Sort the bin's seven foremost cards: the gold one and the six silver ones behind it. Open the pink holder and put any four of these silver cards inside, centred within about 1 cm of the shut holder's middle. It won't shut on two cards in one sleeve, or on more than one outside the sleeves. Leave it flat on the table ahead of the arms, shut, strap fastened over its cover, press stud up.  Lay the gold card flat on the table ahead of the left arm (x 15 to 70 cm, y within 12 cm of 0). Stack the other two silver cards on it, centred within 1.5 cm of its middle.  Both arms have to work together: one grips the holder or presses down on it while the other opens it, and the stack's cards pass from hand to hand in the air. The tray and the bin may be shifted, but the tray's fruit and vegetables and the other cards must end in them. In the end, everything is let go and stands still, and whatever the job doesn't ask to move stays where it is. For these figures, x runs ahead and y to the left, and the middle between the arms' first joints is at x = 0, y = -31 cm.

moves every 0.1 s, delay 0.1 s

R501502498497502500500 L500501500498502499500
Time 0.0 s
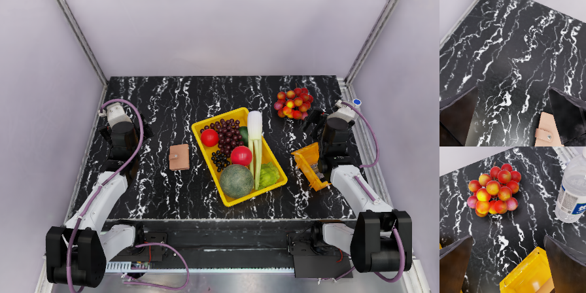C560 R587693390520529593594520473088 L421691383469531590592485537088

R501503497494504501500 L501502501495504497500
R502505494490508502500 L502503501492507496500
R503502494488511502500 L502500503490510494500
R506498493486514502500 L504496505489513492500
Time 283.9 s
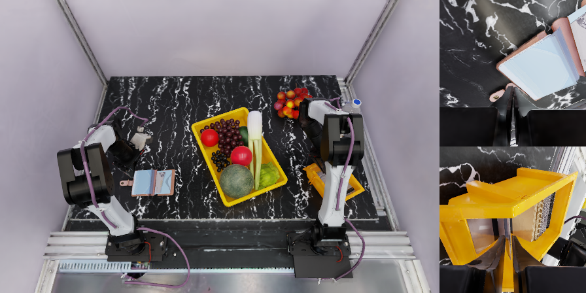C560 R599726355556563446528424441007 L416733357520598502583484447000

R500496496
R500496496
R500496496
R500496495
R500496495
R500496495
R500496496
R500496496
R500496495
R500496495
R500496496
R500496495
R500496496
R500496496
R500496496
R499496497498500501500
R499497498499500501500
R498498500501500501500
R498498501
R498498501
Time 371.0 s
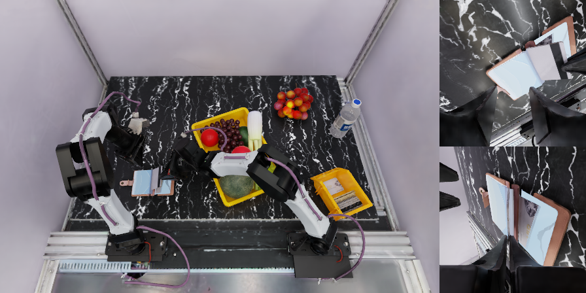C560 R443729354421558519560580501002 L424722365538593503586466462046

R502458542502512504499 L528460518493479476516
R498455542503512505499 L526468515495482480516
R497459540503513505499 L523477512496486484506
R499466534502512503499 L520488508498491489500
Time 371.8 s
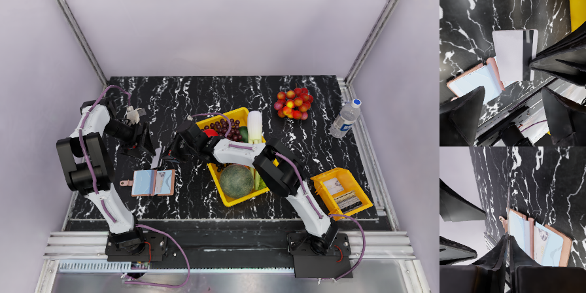C560 R444719370423556531557582494002 L433715369557582506582444487071

R501490516500506500499 L506493507504500497500
R501492511500505500499 L506493507503500497500
R500492510500504500499 L505492506503500497500
R500490510500504501499 L505493505503500497500
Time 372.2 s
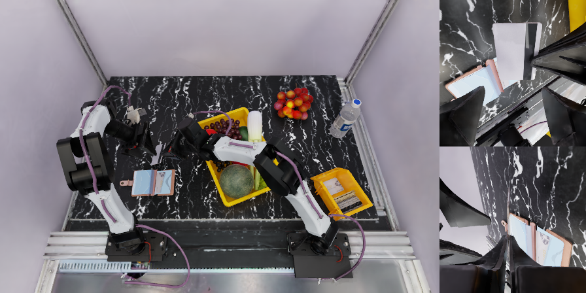C560 R445718373424556533557582493002 L434715369558581506581443488071

R499490510500504501499 L503494505503500498500
R499490509501504501499 L501495504
R500493507501503501499 L500495504
R501497504 L499496503
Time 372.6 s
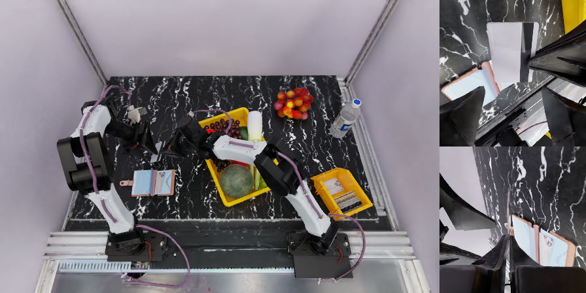C560 R444716374425555535556582491002 L435714370560580507580441487071

R501499502 L499496503
L499497503
L499498502
L499498501
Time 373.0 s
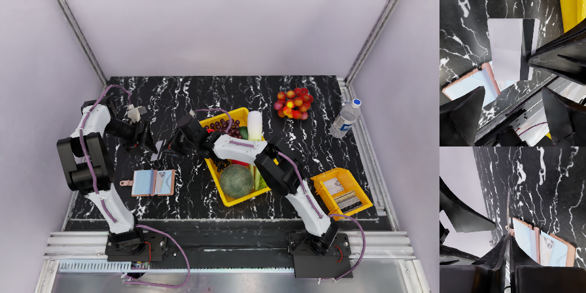C560 R445716375425556536556582490002 L435714370560580508580442487071

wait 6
L504505499499502501500
L508511499498503501500
L511516498498503501500
L511521498497502501500
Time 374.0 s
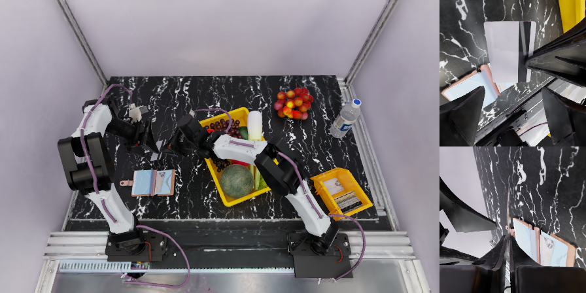C560 R445716375425556536556582490002 L437714371560580508580442484071

L508522496496501501500
L506522493495500500500
L503520493494499500500
L501518492494499500500
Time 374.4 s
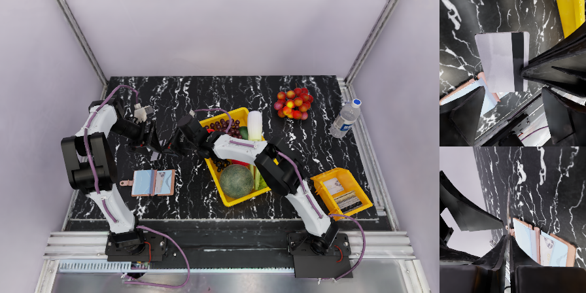C560 R445716375425556536556582490002 L439716371560580507580442482071

L500516493494499500495
L500515492494499500495
L500515491494499500500
L501515491493499500500
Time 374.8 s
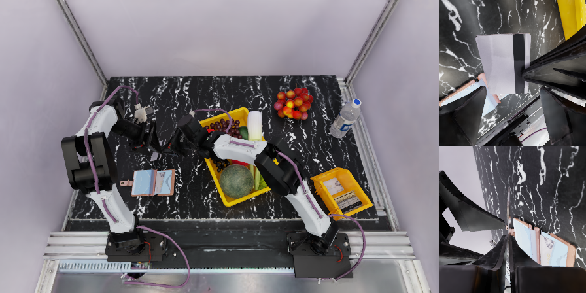C560 R445716375425556536556582490002 L439716372559580508580443482067

L500513492494499500500
L500510495496500500500
L499506497498500501480
L499502499499500501480
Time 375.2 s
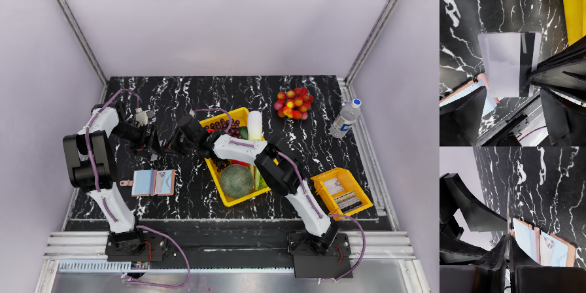C560 R445716375425556536556582490002 L440719370560580505579441485064

L499500500500500501485
L499500500500500501494
L499500501500500501494
L499500501500500501494
L499500501500500501504
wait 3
R500500500500500500515
R500500500500500500515
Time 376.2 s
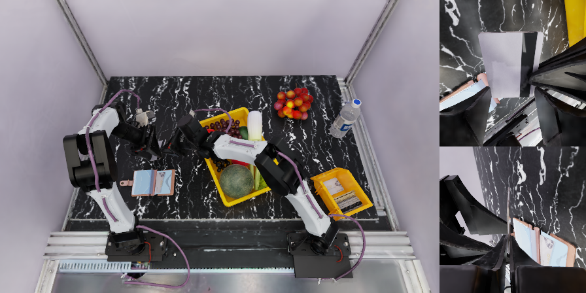C560 R445716375425556536556582491002 L440720370560580504580441486053

R500500500500500500513
L500498501
L501498501
L502497501
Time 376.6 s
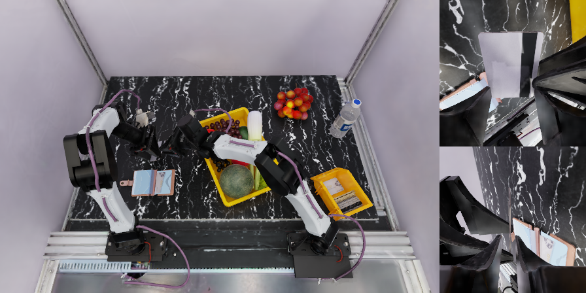C560 R445716375425556536556582490015 L439720369558581504581443486053

L501497501
R505496497 L501497501
R510492494 L501498501
R521486492500500500510 L501498501
R531479489500500499510 L501498501
R547467495501502496507 L496499504502499501500
R558457503501503493500 L490500507503498504500
R568458507500504489500 L481503511504496509500
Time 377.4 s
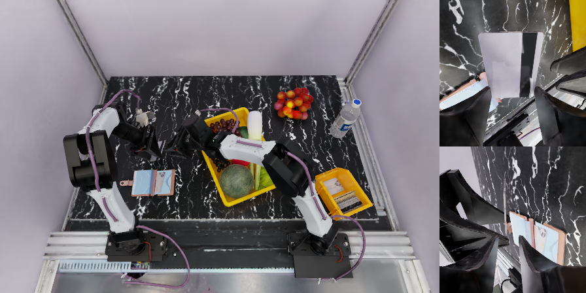C560 R452711374427557537558581490024 L439720370558581504581443486053

R575466506499504486500 L473505515505494513500
R579480500496504483500 L461508518505492519500
R580492495494504480500 L453510521505490522500
R582499491492505479500 L448511523505490525500
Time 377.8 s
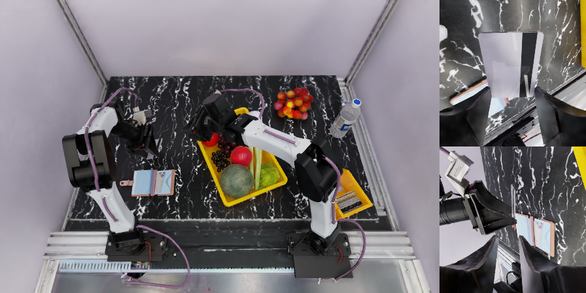C560 R471693381433559545561578490024 L434721373551586508586450487053

R583501489491505479500 L446512524505489527500
R585502487491506480500 L445514523503490528500
R586502486491507481500 L444515522502490528500
R587504482491508481500 L443516522501490529500
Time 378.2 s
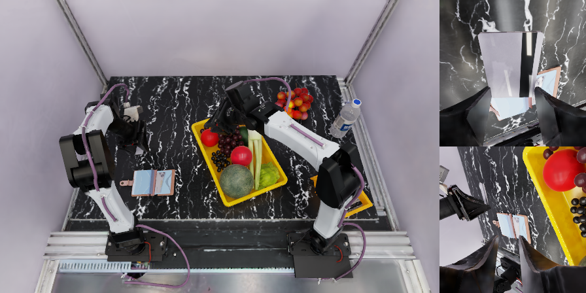C560 R493687382444569546571569483024 L423723379532594515595469491053

R588508479491509481500 L444516521501491529500
R587515473489509480500 L453516516501492524500
R586520470488509480500 L462516513501493518500
R583524467488509481500 L472516508501495512500
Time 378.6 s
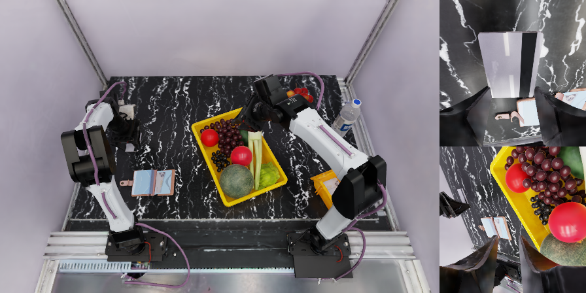C560 R516683381457576549576560474024 L412728384511598516599489496053

R580527464487510481500 L478517506501495509500
R579529460487511482500 L483518504501496507500
R578529459486511483500 L486520502501496506500
R579531457486513483500 L488517498500497505500
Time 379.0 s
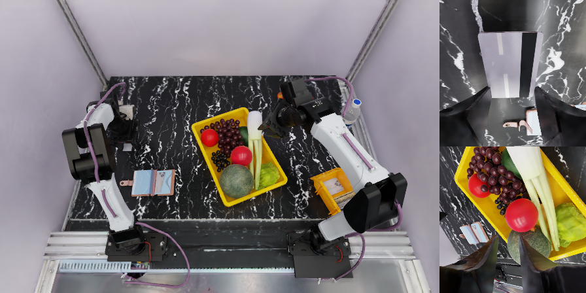C560 R538685375473583548579548462024 L408731386506598518600494497053

R579531456485515484500 L489515495499497504500
R578531454484517485500 L489511495498497504500
R577531454483519486500 L489509495498497504500
R565528458483517488500 L489509495498497504500
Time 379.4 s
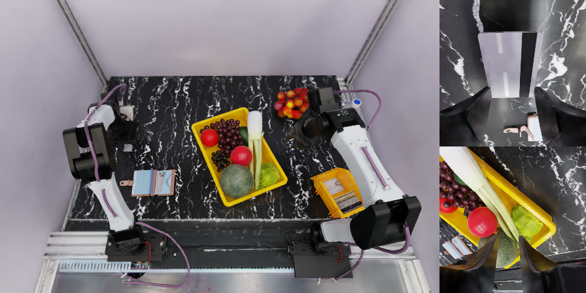C560 R561689367490589545576536446024 L408733387506598519600495497053

R553526461484515490500 L489508495498497504500
R542524464484512492500 L491507495499497504500
R539523465485512493500 L494506495499498503500
R538522465485513494500 L497503497
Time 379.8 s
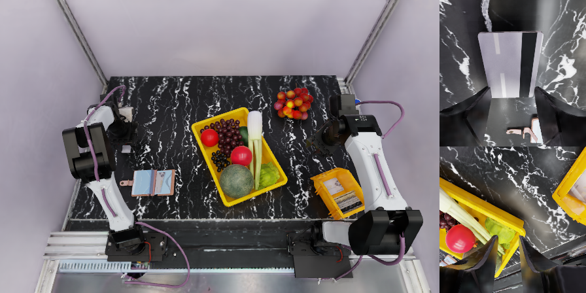C560 R577693361503592539568527432024 L406735386503598518600497499053

R538522465485514494500
R536521465485515495500 L500498502
R535521465485515495500 L501498501
R535526464484515496494 L501499501
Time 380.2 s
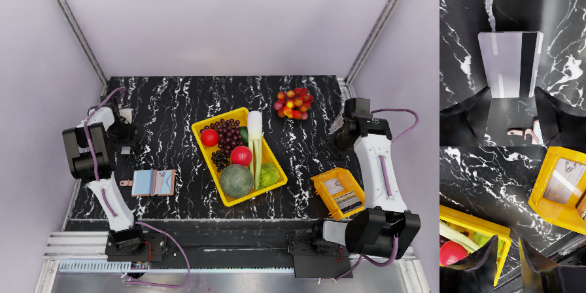C560 R588695357512594533558520421024 L405736385501598518600499500053

R535531464484515496494
R528536466484513497487
R522537471485510497491
R516535477487507498490
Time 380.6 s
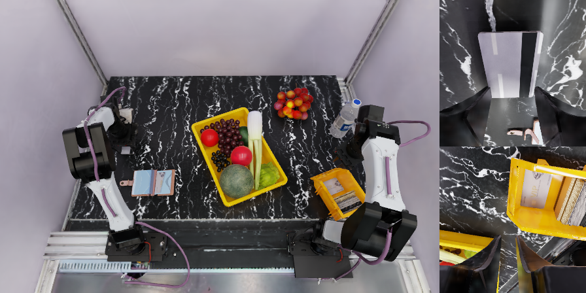C560 R598700351519596523545512412014 L405736385501598518600499500053

R514534481488506498500
R513531482488505498491
R511529482489505499495
R507523483490503499500
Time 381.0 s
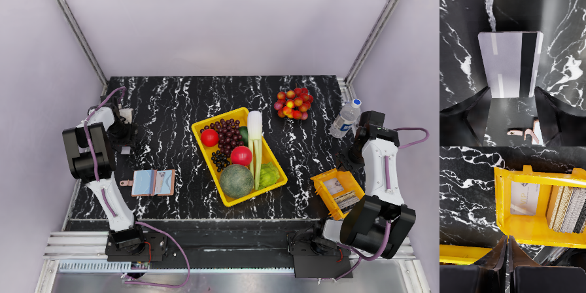C560 R602706349521596518541508409000 L405736385501598518600499500053

R504519483491502499500
R501516484491501499500
R500515483491501500500
R500515483491501500500
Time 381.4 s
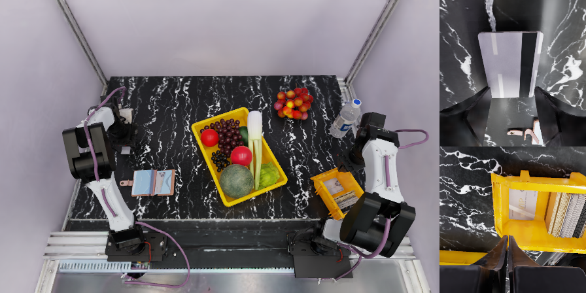C560 R603708349522596517539507408000 L405736385501598518600499500053

R499515482490501500500
R499513484491501500500
R500508488494501500500
R499503492496501501500
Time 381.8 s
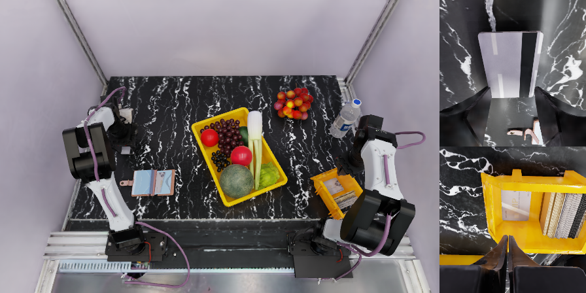C560 R604711347522597512539502408000 L405736385501598518600499500053

R499501494
R499500497
hold
hold
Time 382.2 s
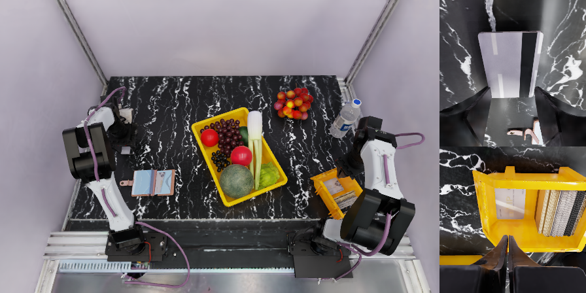C560 R603712345522597509539500408000 L405736385501598518600499500053

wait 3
R500506503504500501500 L500501500499500499500
R500513505508500502500 L501503500
R499524508513500505500 L501505500498500498500
R498529514519499506500 L501507499497500498500
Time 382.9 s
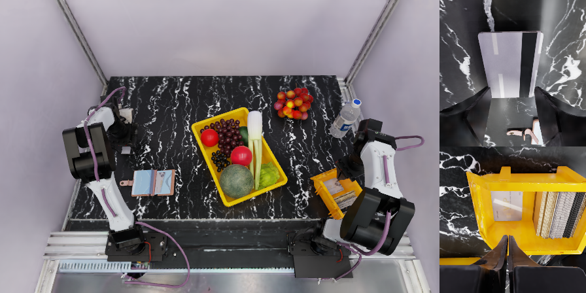C560 R604715343521597508537499407000 L406736386502598518600498500053

R498528521521498505500 L500507499497500499500
R498526527521497504500 L499507499497500499500
R498523530517497502500 L499505500497500499514
R499522529514497500500 L499503500
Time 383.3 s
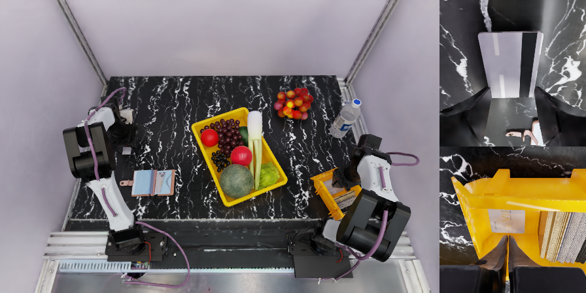C560 R603727343515597518535512407000 L406737385503599517600497500054

R498516528511497500500 L499503500498500500511
R495511527509497500500 L499503499
R493504528508496500500 L499503499
R490500527508496500500 L499502499
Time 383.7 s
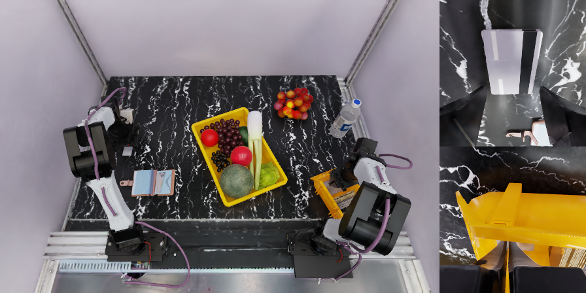C560 R603732348515596522537515408000 L406737385503599516600497500066

R490499525507497501500 L498494501500500501500
R491496525507498501500 L498486503502500502500
R491496526506498501500 L497484506502500503494
R491494528506498501500 L497483508503500503494
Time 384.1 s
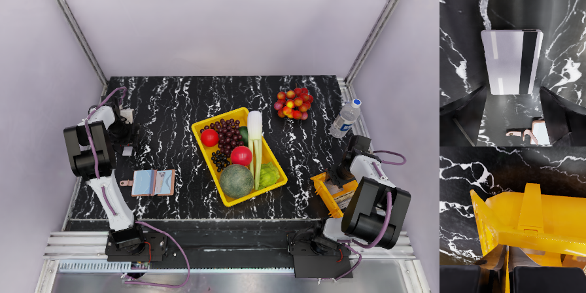C560 R600734350514596522539515409000 L406737386503599515600497500065

R492492531507498500500 L497486509502500503483
R494490532508499500500 L498490509502500503487
R494490533508499500500 L499493509501500503479
R492490534509499500500 L499498509500500502487
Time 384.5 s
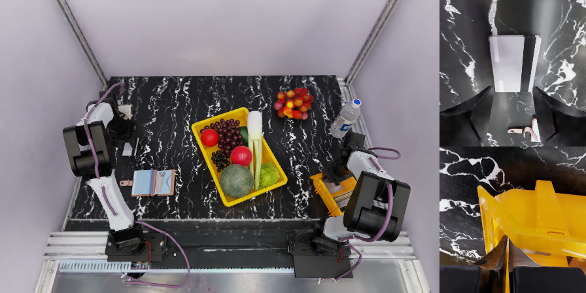C560 R598735352513597521541514410000 L405733389503598518600498500047

R491490535509499500500 L499500509499499502479
R490490535509499500500 L500502509499499502486
R491490536509500500500 L501501509499500502479
R491491536509500501500 L501500510499500502487
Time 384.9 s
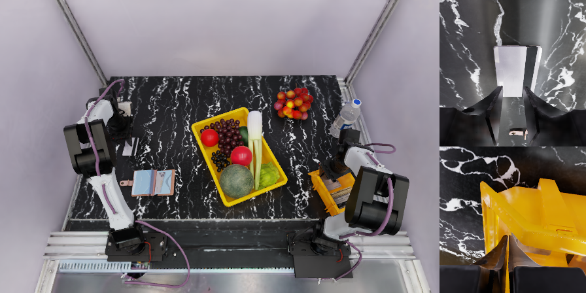C560 R596735356514597520543513410000 L404733392502598518600498500021

R491491536510500501500 L502500511500500502479
R491491536510500501500 L503500510500500502486
R490490537510500501500 L503500506499500502493
R489490538510500501500 L503500503
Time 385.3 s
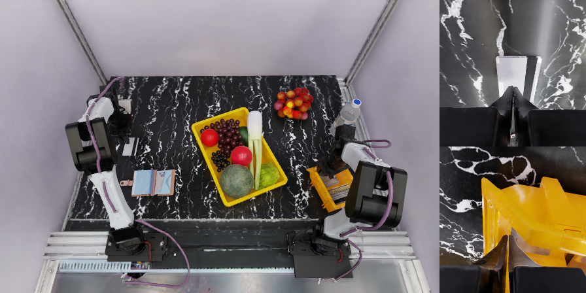C560 R595735359514597520543512410000 L404733395502598518600498500000

R489490538510500501500 L502500501
R489490537510500501500 L502500500
R489490537510500501500 L502500500
R489490537510500501500 L502500500
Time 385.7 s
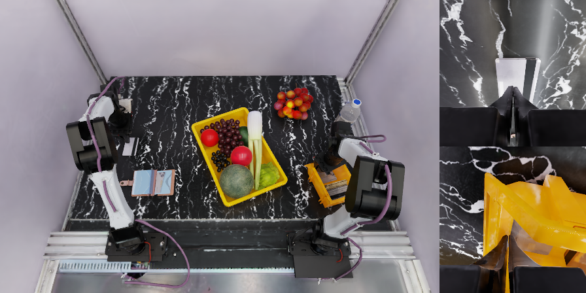C560 R593735363514597520543512411000 L404733396502598517600498500000

R490490533510500501500
R492490529510500501500
R494490526510500501500
R495490525509500501500
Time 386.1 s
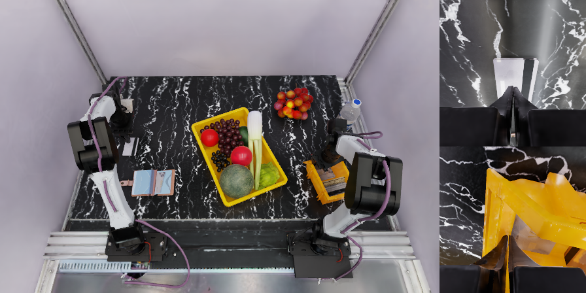C560 R592736365514597520543513411000 L405733396501599517600499500000

R497489520508501501500
R499488515508502500500
R501487509506503500500
R503487503505503499500
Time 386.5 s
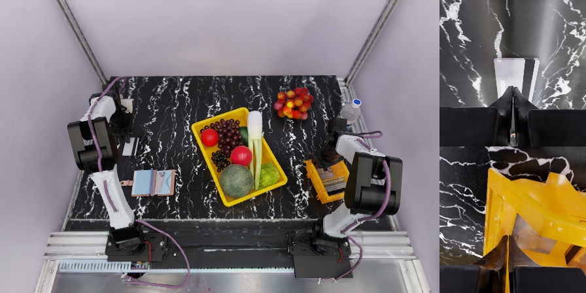C560 R592735366514597521543513410000 L405733396500599517600500500000

R505486498504504499500
R506485494503504498500
R507487489501504498500
R508490484498505498500
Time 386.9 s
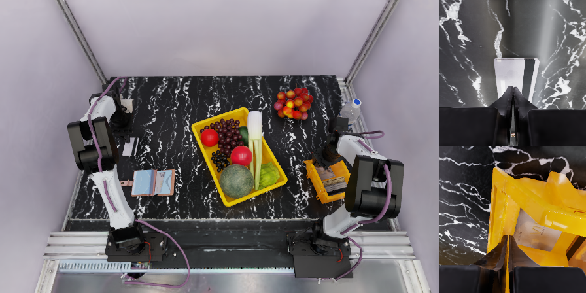C560 R592733367515596524541516410000 L405733396500599517600500500000

R507494484493504497500
R505495485489503495500
R504495488487502494500
R504494493486502493500
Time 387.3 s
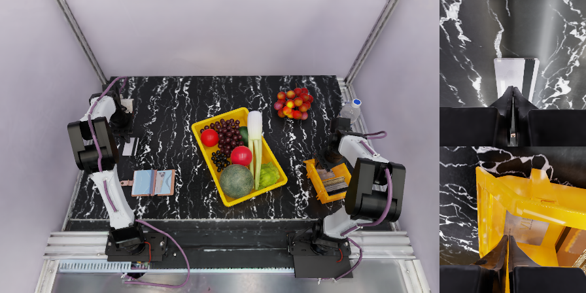C560 R594731363517597518538510408000 L405733396500599517600500500000

R502496493486501494500
R502497491486501494500
R502497490488501495500
R502496490489501495500
